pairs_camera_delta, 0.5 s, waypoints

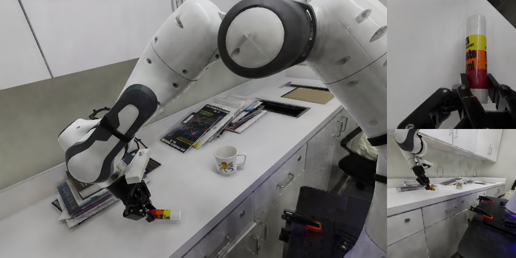R -131 262 662, 54 76 36, -4 45 -89, 29. Camera 558, -13 -88 -45

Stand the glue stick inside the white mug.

position x=+95 y=-156 z=+26 rotation rx=-10.1 ry=-27.9 rz=+25.8 grip=-29
